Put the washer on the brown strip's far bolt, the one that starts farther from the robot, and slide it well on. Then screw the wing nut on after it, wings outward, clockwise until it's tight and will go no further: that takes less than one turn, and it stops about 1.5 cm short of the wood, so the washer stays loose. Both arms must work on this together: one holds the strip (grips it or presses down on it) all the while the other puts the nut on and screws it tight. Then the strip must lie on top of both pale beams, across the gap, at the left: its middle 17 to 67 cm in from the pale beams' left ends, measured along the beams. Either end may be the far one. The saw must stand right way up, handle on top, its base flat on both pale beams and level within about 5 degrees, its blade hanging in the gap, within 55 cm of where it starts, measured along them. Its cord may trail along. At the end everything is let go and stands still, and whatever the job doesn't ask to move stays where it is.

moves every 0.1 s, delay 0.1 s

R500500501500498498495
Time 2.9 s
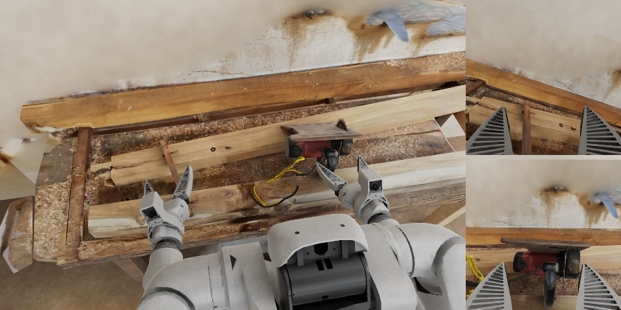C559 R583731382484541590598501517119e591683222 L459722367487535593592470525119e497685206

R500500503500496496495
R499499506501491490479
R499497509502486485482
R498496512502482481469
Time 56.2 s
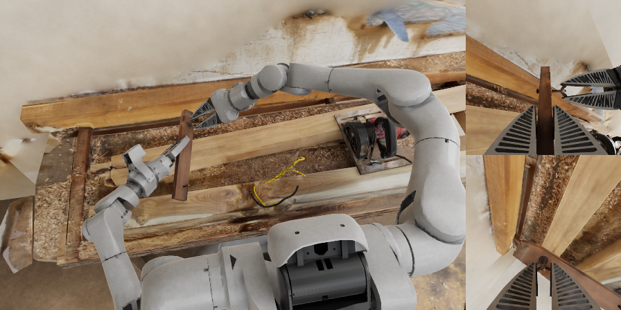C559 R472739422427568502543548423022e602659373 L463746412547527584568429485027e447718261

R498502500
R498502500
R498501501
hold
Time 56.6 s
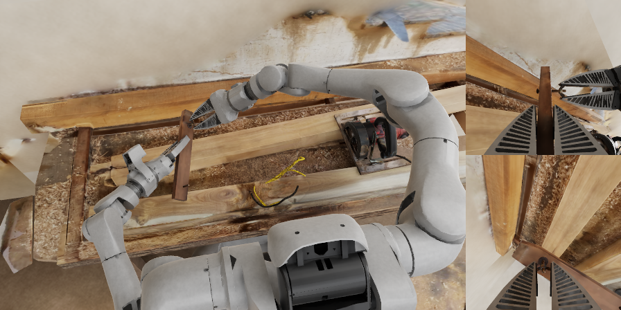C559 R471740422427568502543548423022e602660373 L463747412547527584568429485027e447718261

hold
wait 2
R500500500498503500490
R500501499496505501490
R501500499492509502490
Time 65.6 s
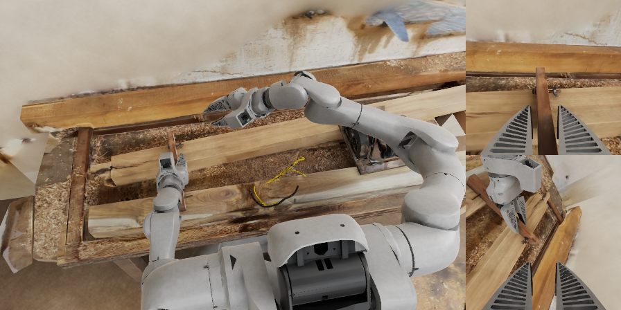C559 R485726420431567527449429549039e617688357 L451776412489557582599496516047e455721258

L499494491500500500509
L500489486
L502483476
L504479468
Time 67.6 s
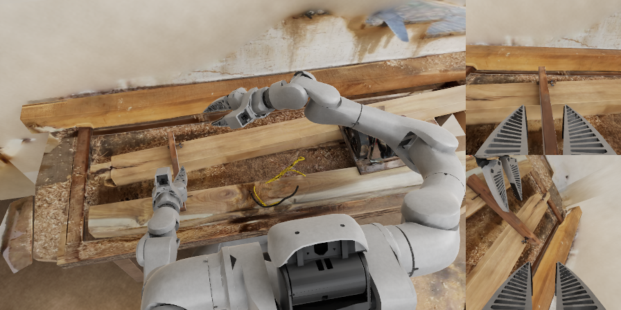C559 R485726420431567527449429549039e617688357 L453763391489557581599497515060e457714238

hold
hold
hold
hold
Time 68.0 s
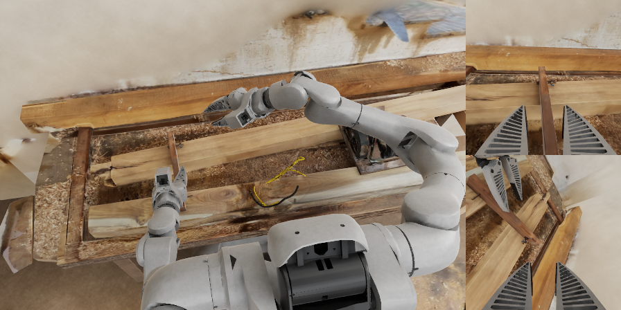C559 R485726420431567527449429549039e617688357 L453763391489557581599497515060e457714238

done
